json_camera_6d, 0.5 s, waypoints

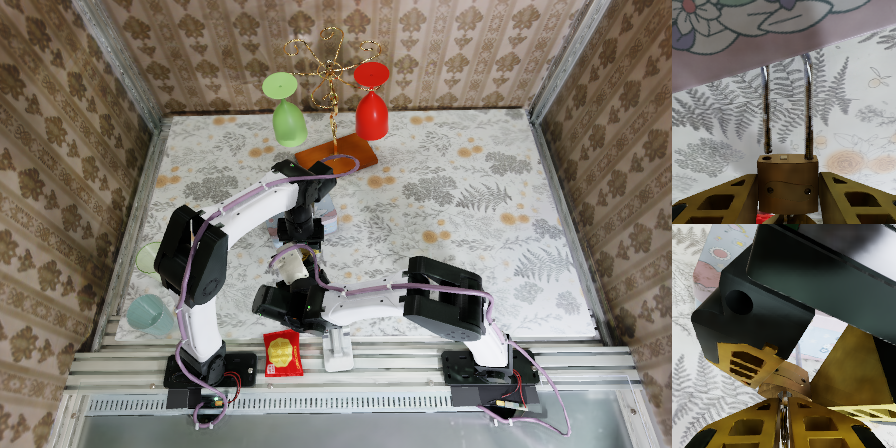R -74 82 937, -7 -57 82, 89 -41 -21, 2. L -76 63 954, 2 61 80, 100 -4 1, 28. Camera 938, -3 -49 -87
{"right": {"position": [-0.074, 0.082, 0.937], "rotation": [-0.454, -0.713, -0.534, 0.888, -0.409, -0.209], "gripper": 0.002}, "left": {"position": [-0.076, 0.063, 0.954], "rotation": [-0.044, -0.795, 0.605, 0.999, -0.045, 0.014], "gripper": 0.028}}

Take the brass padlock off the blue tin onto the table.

{"right": {"position": [-0.072, 0.084, 0.936], "rotation": [-0.857, -0.390, -0.337, 0.512, -0.727, -0.458], "gripper": 0.000}, "left": {"position": [-0.074, 0.067, 0.949], "rotation": [-0.038, -0.786, 0.618, 0.999, -0.045, 0.005], "gripper": 0.000}}
